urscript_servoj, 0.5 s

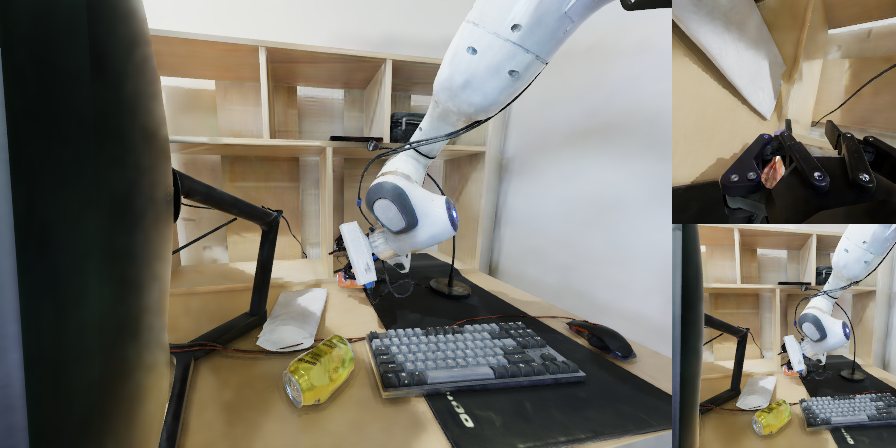R joints 18 42 2 -95 137 158 -56, 748 284 126, 69 54 -48, 44 22 87, 50. Camera 128 383 340, 97 -16 -16, -16 -99 0
servoj([0.3083, 0.7355, 0.0377, -1.6547, 2.3988, 2.7547, -0.9731])
rq_move(112)

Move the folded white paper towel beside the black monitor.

servoj([0.2959, 0.7145, 0.0492, -1.6866, 2.4106, 2.7467, -0.9986])
rq_move(111)
